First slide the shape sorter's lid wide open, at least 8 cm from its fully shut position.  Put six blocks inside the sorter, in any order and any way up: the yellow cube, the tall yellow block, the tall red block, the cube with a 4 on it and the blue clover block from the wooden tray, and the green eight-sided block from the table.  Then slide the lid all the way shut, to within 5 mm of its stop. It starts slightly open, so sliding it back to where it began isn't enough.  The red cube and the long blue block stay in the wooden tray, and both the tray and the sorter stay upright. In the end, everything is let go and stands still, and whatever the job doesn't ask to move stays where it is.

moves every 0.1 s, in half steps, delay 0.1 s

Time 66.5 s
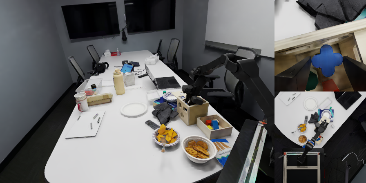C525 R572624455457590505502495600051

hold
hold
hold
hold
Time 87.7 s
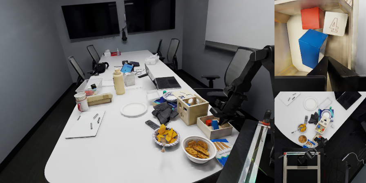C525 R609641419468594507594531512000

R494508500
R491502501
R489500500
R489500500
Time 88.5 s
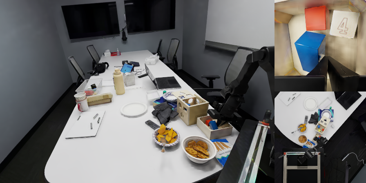C525 R606643419468594506594531512000

R508500501503502499500
R509494510511514491500
R509490516519524483500
R510488520521528482500
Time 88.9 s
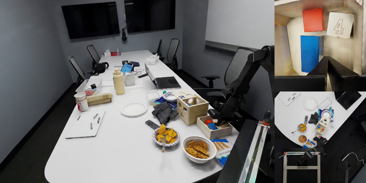C525 R607642420472595513596527508000

R510488520521526482500
R504494512514516490500
R502496513511512493500
R501496515509512493500
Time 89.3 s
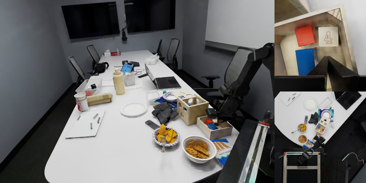C525 R609640423485595528599517496000

R500494519510512491500
R501494515509512493500
R501496509506508496500
R501498509506506496500
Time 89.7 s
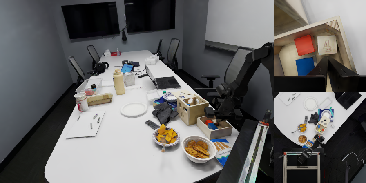C525 R609640427493594534599512490000

R501498509506506496500
R500498511506506496500
R500498511504506495500
R499500508504506495500
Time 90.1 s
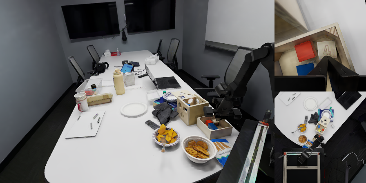C525 R609639428496592538599509486000

R497500508506506496500
R499498510506506496500
R501498509503506497500
R501498509503504497500
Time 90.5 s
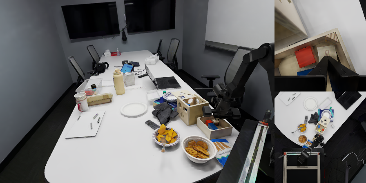C525 R609639430501591541598507482000

R499498508503504497500
R499500508506506496500
R500498511506506496500
R501498509506506496500
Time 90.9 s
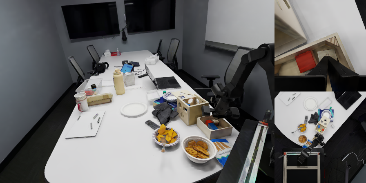C525 R609638432505590544598505479000

R500500506
hold
hold
hold
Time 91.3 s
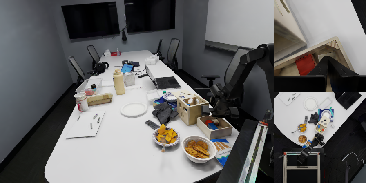C525 R609638433507589545597504477000

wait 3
R501502503490490505500
R501504503478478509500
R501506504480476510500
R502512501485482507500
R501508503494492504500
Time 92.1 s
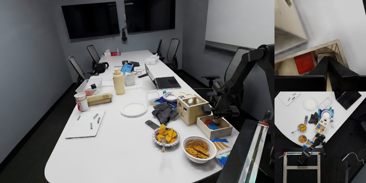C525 R609639433498594535599507488000

hold
R498506499
R499510497
R499510496
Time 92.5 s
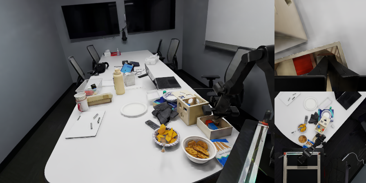C525 R610641434496594534599508490000

R499508496
R501506484
R501506473
R503506467
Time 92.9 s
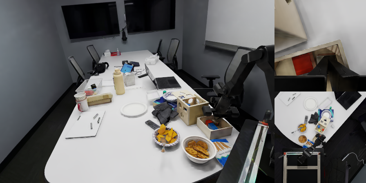C525 R610641433496594535599508490000

R503506473
R500504481
R501506485
R499492491496506501500
